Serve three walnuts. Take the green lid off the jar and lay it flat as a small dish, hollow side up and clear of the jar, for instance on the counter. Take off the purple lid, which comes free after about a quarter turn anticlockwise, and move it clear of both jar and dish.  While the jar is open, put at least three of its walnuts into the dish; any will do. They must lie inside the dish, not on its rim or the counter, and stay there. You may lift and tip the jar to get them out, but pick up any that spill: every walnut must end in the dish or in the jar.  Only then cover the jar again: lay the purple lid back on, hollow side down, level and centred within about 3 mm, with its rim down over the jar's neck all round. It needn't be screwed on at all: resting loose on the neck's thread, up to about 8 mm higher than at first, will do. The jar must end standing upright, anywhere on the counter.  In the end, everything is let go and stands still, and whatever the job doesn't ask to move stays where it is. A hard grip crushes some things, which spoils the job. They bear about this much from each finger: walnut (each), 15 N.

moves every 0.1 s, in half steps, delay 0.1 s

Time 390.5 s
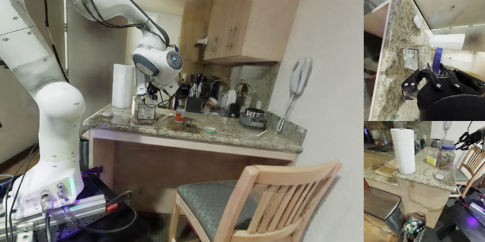C516 R461541493465549580480413545037e395461377

R502534488
R502534488
R502534488
R502534488
R502534488
R502534488
R502524488
R502514488
R502506488
R502498488
R502492490494498498500
R501484492491498496500
R501484496483498494508
R499484502478498489508
R498488506476498489507
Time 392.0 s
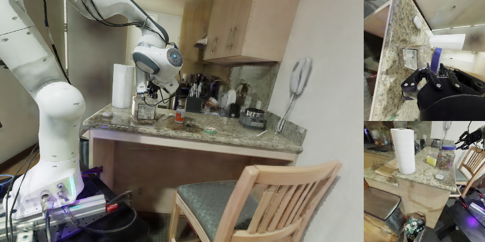C516 R461540493465552578479415548042e394461377

R500496506478498489500
R502504507478500489500
R504510506480500490500
R508510501486500492500
R510508497490500494500
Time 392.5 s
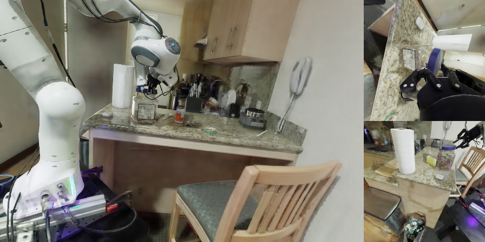C516 R459539496467561572475421556045e392461378

R511506494493500497500
R511506494493500497500
R511506494493500497500
R508506495493500497500
R508504497494500498500
R504504500
